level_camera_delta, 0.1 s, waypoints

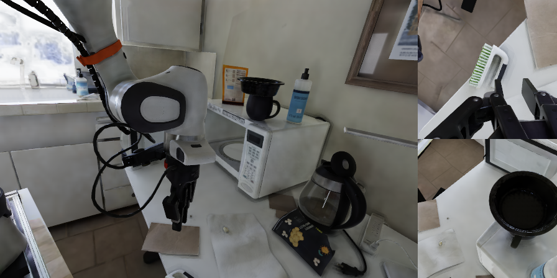R -37 371 376, 1 98 -18, 29 17 94, 29. Camera 540, 3 38 93, 100 -9 0

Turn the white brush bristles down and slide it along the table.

R536568474496535499501
